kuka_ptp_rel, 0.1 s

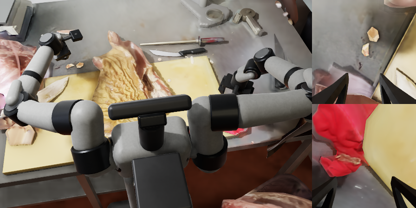R joints -80 91 -88 -105 -31 -44 -48, 285 -365 110, 3 1 -100, 56 83 3, 77. L joints -50 45 -37 -85 -11 37 -61, 613 296 131, 41 -7 -91, -86 -36 -36, 43. Camera -364 48 1040, 58 -9 -81, -16 -99 0

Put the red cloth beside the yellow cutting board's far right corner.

R: PTP_REL {A1 -0.12, A2 0.29, A3 -0.12, A4 -0.23, A5 -0.87, A6 -0.71, A7 0.20}
R: GRIP(77.9)
L: GRIP(44.2)
